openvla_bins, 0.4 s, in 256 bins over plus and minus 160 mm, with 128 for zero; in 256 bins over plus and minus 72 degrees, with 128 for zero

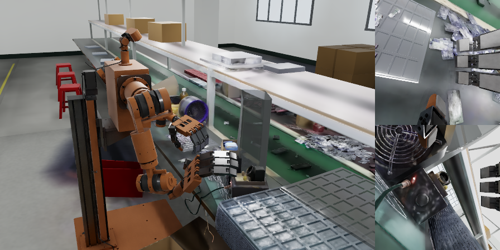R 158 201 1541, 88 19 44, -37 -30 88, 114, tips -129 -30 147, -226 -162 111, -205 -195 107, -177 -221 95. L -1 141 1988, -6 80 60, 100 5 3, 56, tips -132 58 130, -149 120 128, -125 148 128, -100 173 116. Camera 860, 0 -94 -34

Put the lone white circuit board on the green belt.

128 128 128 128 128 128 255 128 128 128 128 128 128 128 128 128 128 128 128 121 141 129 127 129 129 116 128 128 128 128 128 128 128 128 128 128 128 128
